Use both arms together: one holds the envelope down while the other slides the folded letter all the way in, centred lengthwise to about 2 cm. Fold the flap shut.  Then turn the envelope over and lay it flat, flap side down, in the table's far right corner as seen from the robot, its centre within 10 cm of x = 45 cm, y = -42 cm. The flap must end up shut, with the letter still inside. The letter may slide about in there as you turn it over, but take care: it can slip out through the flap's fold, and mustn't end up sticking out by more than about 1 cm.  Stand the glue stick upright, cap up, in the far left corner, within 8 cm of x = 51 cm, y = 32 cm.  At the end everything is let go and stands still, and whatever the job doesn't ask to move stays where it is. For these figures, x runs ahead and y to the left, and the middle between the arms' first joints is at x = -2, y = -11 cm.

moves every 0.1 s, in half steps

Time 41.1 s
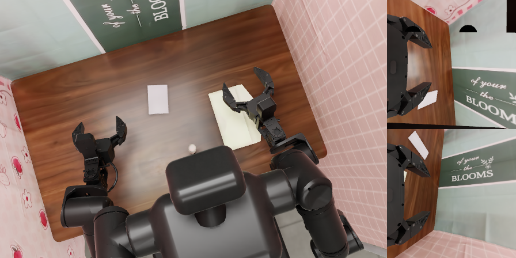C581 R535808346455527585589500546108e596781209 L424811309485558580598501518108e443796180

L516502490502506501500
L533504481503510499500
L572514458505522497491
L600516444509530497491e468380376
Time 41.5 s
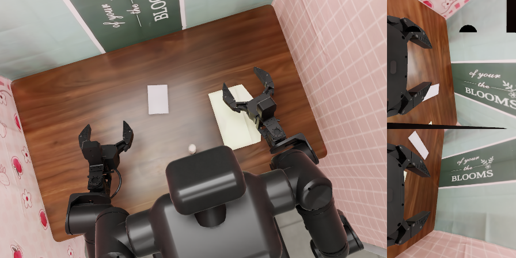C581 R535808346455527585589500546108e596781209 L430810306491554584600501510107e442789171

L619530425506536496486e463362387
L620534421505536497490
L622534420504536495487
L624532420504536493491
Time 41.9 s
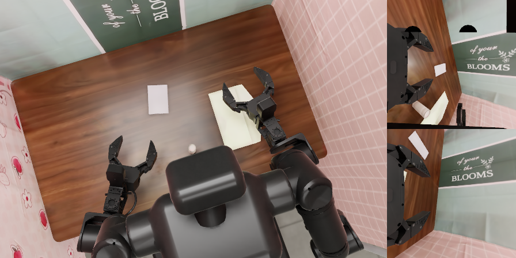C581 R535808346455527585589500546108e596781209 L458814291517547587598500480090e435763152

L619528425508536496487
L621528425508536494491
L616526428506536494488
L611524428506534496492
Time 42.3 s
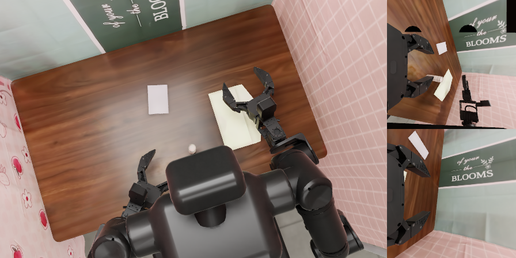C581 R535808346455527585589500546108e596781209 L482818277541540582590500456076e430756151

L580516448505524497492
L553510466503516497495
L525504487503508499500
L508504496
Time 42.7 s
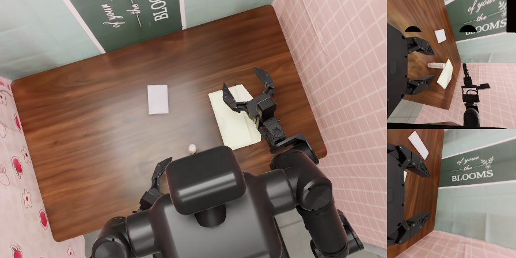C581 R535808346455527585589500546108e596781209 L491820271549537579585500447070e428757152

L503502499
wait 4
L511508518500500500494
L524516537500500500494
L527518546500500500489
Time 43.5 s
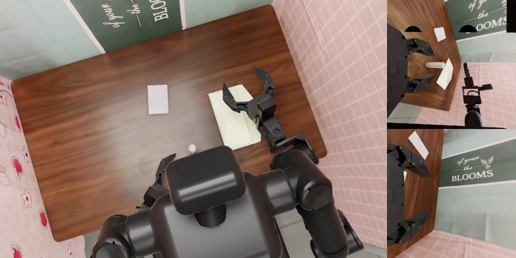C581 R535808346455527585589500546108e596781209 L494822275549538578585500447065e430763154

L529516547500500500492
L526514544500500500488
L523514539501500498492
L519512533501498498488
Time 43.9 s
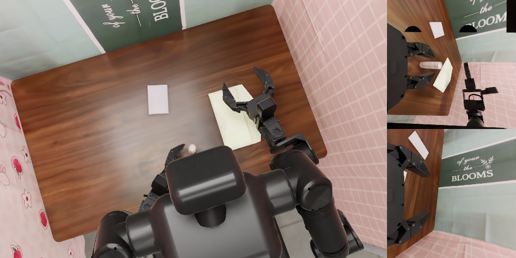C581 R535808346455527585589500546108e596781209 L498825283549538578585500447053e434773158

L517512526500498500492
L510506516500500500460
L503502505500500500460
L500502500500500500463
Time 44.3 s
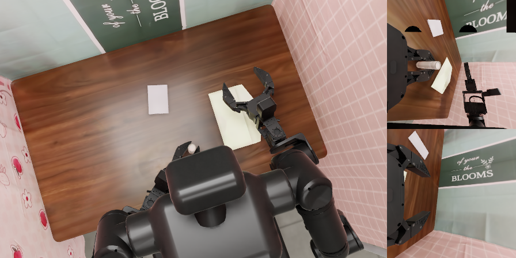C581 R535808346455527585589500546108e596781209 L501826286549537579585500447026e437777160

L500502500500500500475
L498502499500500500475
L498502499500500500475
hold
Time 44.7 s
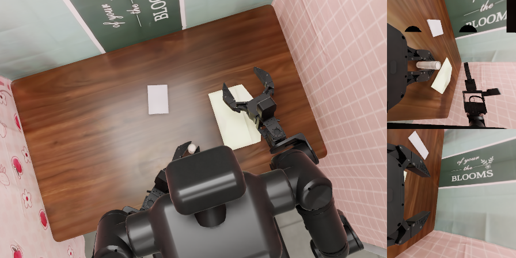C581 R535808346455527585589500546108e596781209 L501826286549537579585501447026e437777160

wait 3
L500492500
L500482500
L491462503500498500490
L483446507500494500490
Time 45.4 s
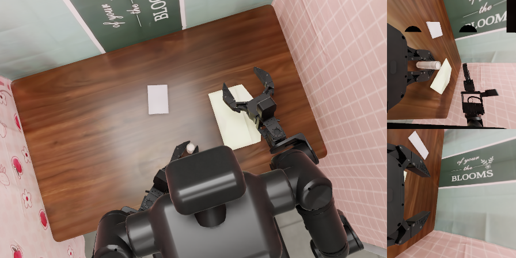C581 R535808346455527585589500546108e596781209 L499822286548538579585500448026e437775159

L442456523501484498490
L402474538503474499490
L374490546501466503490
L370492546502466501490
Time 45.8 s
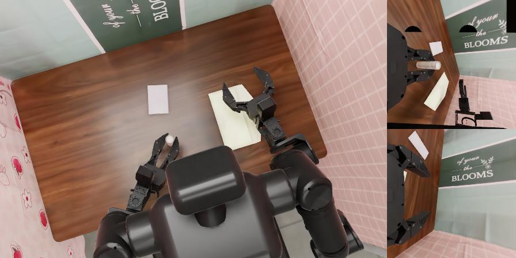C581 R535808346455527585589500546108e596781209 L482819292535538586593500462026e438773157

L368494546502466501490
L365498547501464503490
L367496548501464503490
L367494548502466501490
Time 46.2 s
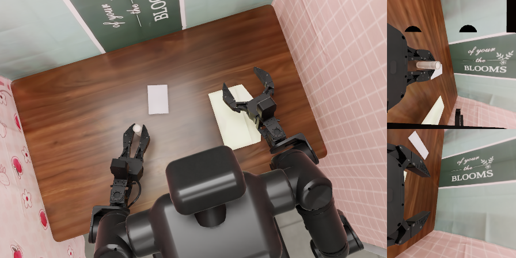C581 R535808346455527585589500546108e596781209 L452819303510538592599500489026e444777159

L366494550502466501490
L365494549501464503490e493546542
L366490550502464501490e483546547
L371492549501468503490
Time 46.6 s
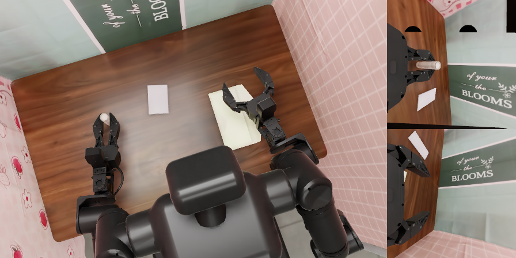C581 R535808346455527585589500546108e596781209 L428819311489539592599499512026e444785166

L369492548503466503490
L367490548504466501490
L369492548503466499490e471546577
L366490550502466501490e461540582
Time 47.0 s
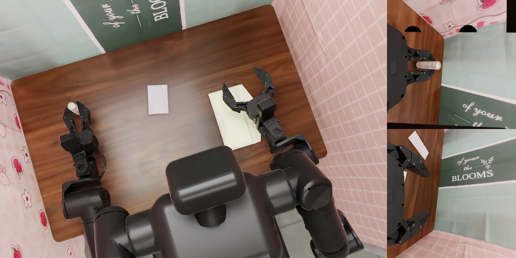C581 R535808346455527585589500546108e596781209 L397819321464538585592500539026e441797182

L368490550501466503490
L370490551502466501490
L394500544503472499490e471520579
L413510535502478501490e468510561
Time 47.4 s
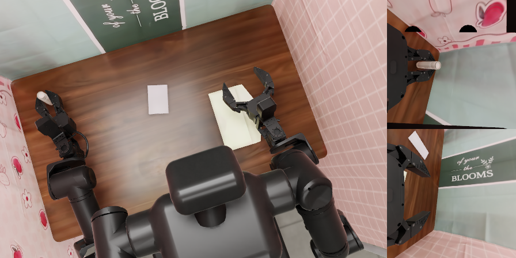C581 R535808346455527585589500546108e596781209 L372820329445538575581500559026e435803198

L456526519501490503490
L489534509
L503530503
L504520501
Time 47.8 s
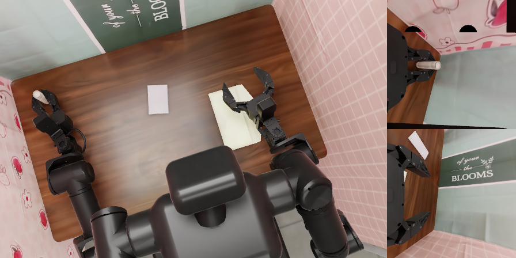C581 R535808346455527585589500546108e596781209 L368825331443537573579501561026e434803201

L503508503e483494493
L504510501e482492492
L504506501500500500525
L504504499501500498525
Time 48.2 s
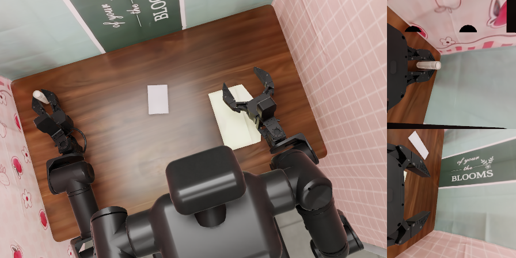C581 R535808346455527585589500546108e596781209 L368826331443537573579500562034e432802201

L504504501500500500522
L504500501500500500509
L504500501
hold
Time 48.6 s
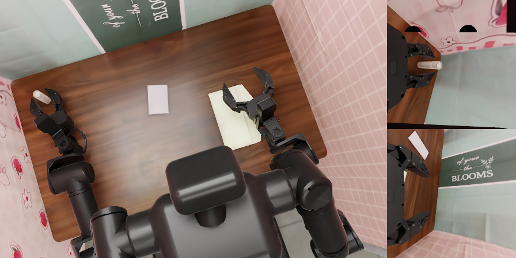C581 R535808346455527585589500546108e596781209 L368827331443537573579500562049e432802201

L504498501
hold
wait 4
L507494492
L512490483
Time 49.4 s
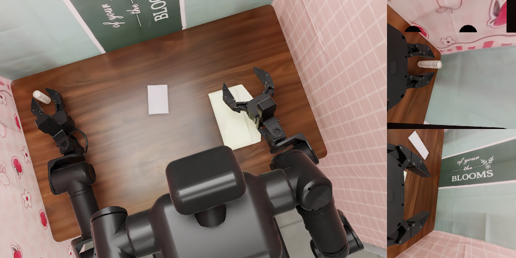C581 R535808346455527585589500546108e596781209 L369826330443537573579500562049e433802199

L527482462498500499511
L540476446498500499511
L556472444500504500515
L563476449498508499510e505468426
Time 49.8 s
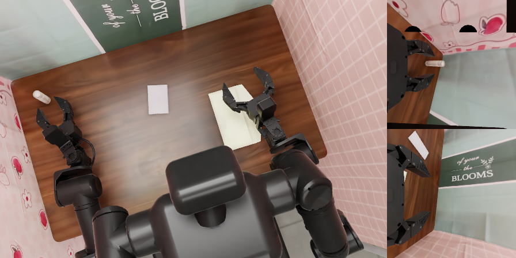C581 R535808346455527585589500546108e596781209 L379821321444538574580500560063e436799189

L579486464496516499512e492464434
L592490483496524501508
L609500501496534501509
L618506513494540500506
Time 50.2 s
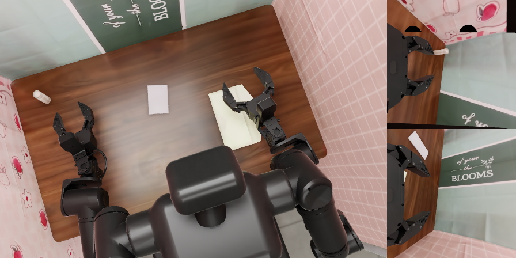C581 R535808346455527585589500546108e596781209 L398819318459540582590501544075e434793179

L622510518492542499508
L624510521494542500506
L624508521494542500508
L624510521492542499506
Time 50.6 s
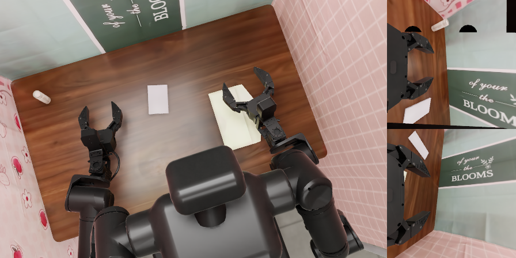C581 R535808346455527585589500546108e596781209 L421821322483544588598502518082e427790178

L622506525494542500507
L623506523496544501505
L623506523496544501507
L619508521494542500506e475518564
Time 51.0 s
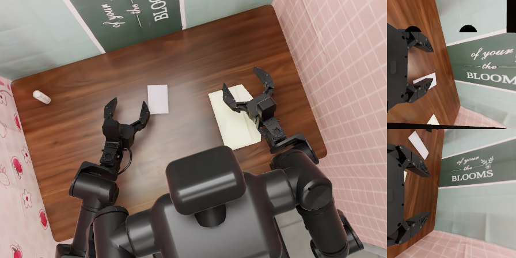C581 R535808346455527585589500546108e596781209 L447823326511547587599501487090e418791186

L613508521494540500508e482522570
L607506522496538501505
L574506517497526503505
L544506512497516503500
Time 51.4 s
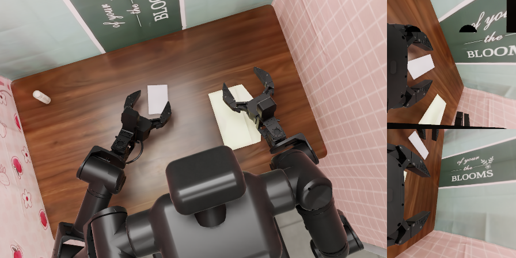C581 R535808346455527585589500546108e596781209 L470824330533551579592500461098e415794200

L519504506497508501500
L503502503
hold
hold
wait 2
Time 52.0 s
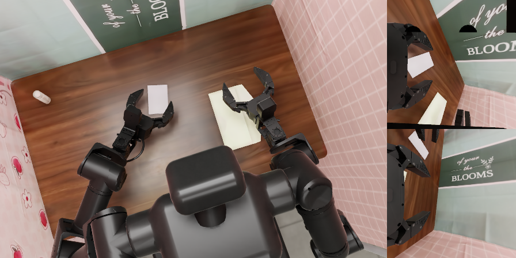C581 R535808346455527585589500546108e596781209 L471824331535551578591500459099e415795202

hold
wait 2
L498526512
L498552527
L498558525
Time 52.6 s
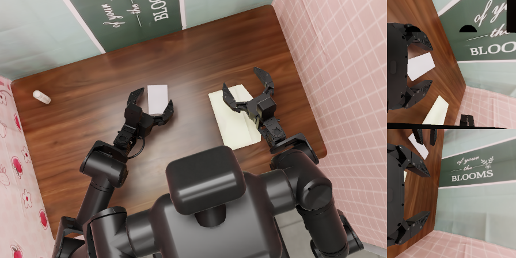C581 R535808346455527585589500546108e596781209 L471831334535552578591500459099e416796204

L498548518
L499536508
L499528502
L500514500500498500495
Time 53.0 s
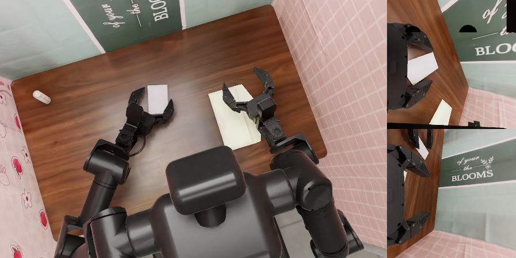C581 R535808346455527585589500546108e596781209 L470838335535552578591500459098e417797205

L500504500500498500495
L502500501500500500494
L500500500500500500494
L500498500500500500494
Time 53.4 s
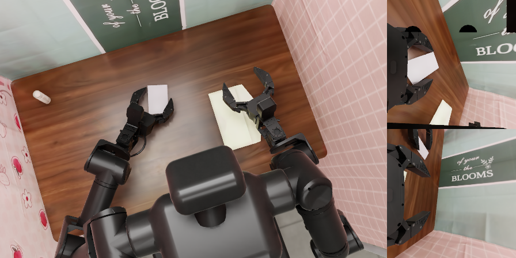C581 R535808346455527585589500546108e596781209 L471838335534552578592500460092e418797205

L500498500500500500494
L500500500500500500494
L500500500500500500494
L500500500500500500494
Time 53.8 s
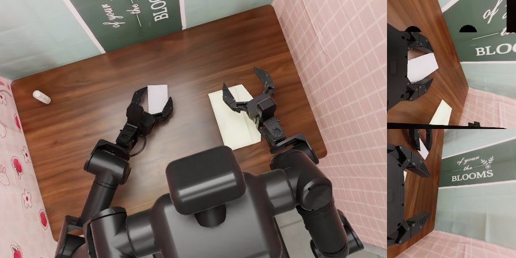C581 R535808346455527585589500546108e596781209 L471838336534552579592500460085e418797205

L500502500500500500494
L501502498500500500494
L501502498500500500494
L501504498500500500494
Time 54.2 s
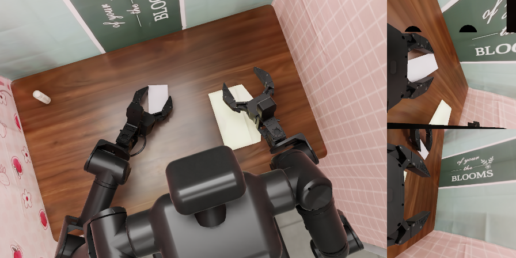C581 R535808346455527585589500546108e596781209 L471837336534551579592500460080e418797205

L501504498500500500494
L499504497500500500495
L499504497500500500507
L500502500
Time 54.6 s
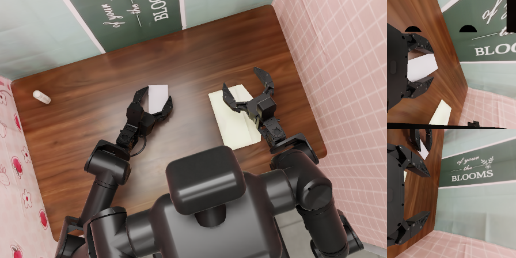C581 R535808346455527585589500546108e596780209 L471837336534551579592500460080e418797205

L498502499
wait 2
R511500497497502501500 L500474500
R522500497497502503500 L503446499
R547500492493506508490e542468494 L531438502
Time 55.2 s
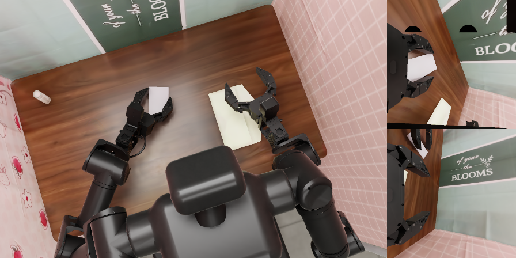C581 R538808345456528585589504545107e597779208 L471834334534553578592500460078e418797205

R569502488488508511490e553454492 L559442506504502499507
R578506485487508508484 L601462499503504497500
R580502486489510509488 L621472497505504497507
R500500500500500500493 L500500500500500500500
